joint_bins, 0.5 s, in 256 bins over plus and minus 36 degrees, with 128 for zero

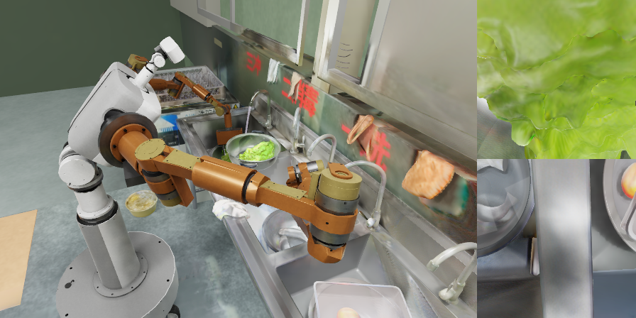R joints 60 19 -28 -116 70 68 70, 442 -469 82, 30 -2 -95, -4 -100 1, 84. L joints -14 33 -2 -88 -79 54 -114, 505 407 -141, 2 -22 -98, 91 -41 11, 84. Camera -18 -994 836, 31 76 -56, 93 -38 0

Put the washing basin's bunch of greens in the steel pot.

128 128 128 128 128 128 128 252 90 147 175 146 105 134 108 251
